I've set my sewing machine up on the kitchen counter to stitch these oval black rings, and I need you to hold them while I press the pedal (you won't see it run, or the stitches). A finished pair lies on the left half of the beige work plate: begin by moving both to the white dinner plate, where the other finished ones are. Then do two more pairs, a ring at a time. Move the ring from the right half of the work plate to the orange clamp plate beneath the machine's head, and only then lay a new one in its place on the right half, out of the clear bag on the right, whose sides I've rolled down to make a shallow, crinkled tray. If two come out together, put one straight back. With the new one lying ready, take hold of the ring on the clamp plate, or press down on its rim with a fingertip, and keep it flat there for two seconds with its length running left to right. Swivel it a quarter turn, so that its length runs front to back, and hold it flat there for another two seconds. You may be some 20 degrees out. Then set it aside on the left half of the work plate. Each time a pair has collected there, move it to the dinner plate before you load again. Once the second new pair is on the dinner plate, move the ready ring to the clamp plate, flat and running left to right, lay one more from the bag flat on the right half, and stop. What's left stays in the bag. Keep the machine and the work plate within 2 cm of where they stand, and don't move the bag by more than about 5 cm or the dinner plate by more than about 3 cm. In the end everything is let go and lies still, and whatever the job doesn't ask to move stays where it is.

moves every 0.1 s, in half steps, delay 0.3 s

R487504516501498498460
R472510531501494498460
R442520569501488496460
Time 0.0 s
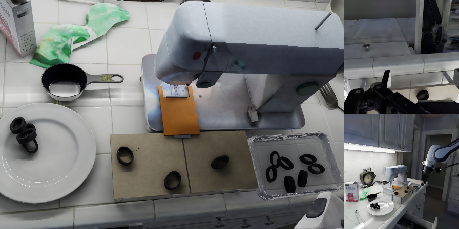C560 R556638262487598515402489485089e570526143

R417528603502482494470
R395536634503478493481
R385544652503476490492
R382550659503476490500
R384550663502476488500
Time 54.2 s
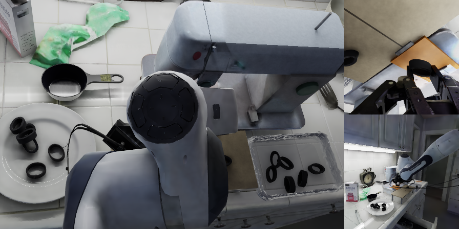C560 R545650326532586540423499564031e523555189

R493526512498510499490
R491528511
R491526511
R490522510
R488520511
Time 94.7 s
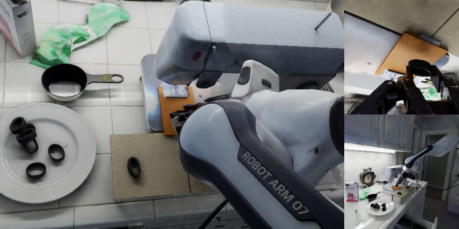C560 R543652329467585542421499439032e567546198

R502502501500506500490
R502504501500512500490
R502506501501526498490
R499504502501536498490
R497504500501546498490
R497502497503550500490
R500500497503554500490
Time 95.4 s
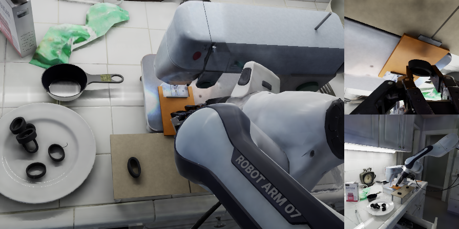C560 R544653329470585543417499444032e566546198

R501500496503554500490
R503500497500556500490
R501500498502556501490
R500498500503556500490
R500500503503556500490
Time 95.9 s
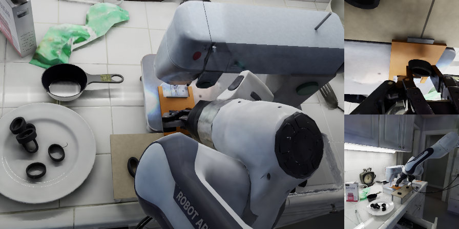C560 R544653329487585551403500476032e556545196

R501502506503554497490
R501506508501554498490
R500508510500554497490
R500506513498554496490
R499506517499554494490
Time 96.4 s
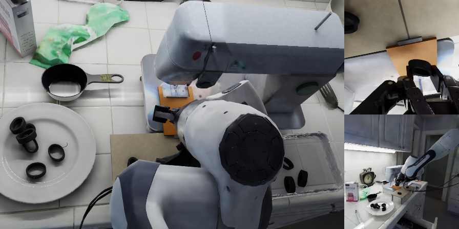C560 R544651327505585552401498513032e543546191

R495504522501554493490
R494506523501554493490
R494508523499554492490
R494510523499550492490
R493512525499548492490
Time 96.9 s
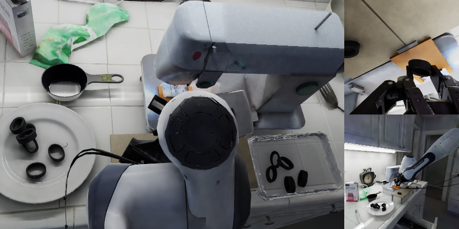C560 R545650325520586547410497544032e531549188

R491514524501538493490
R490514522501528493490
R486522520499516494490
R486530517498506496490
R485530516
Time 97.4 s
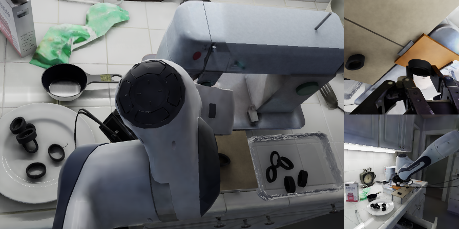C560 R546650325537586536432498573032e521557189

R484530513
R483526515
R483522515
R480520515
R480520515
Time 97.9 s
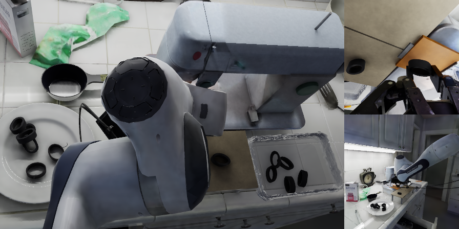C560 R547652326541585535436499577032e518561190

R480520515
R480520515
R483522515
R488522511
R495516506
R497512503
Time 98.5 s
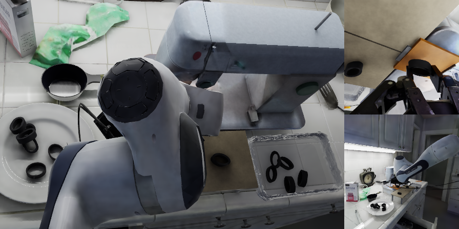C560 R545654327541584535436499577032e517562191

R499508502
R496508502
R496506502
R496504502
R497504500
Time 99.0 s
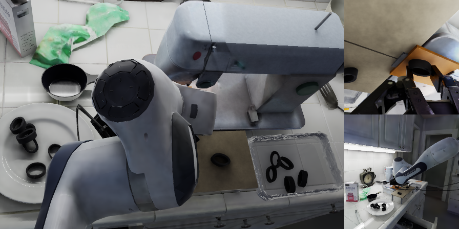C560 R545656327541584535436500577032e516565192

R497504500
R497504500
R498504499
R497504497
R497504497
R498504496
R498504496
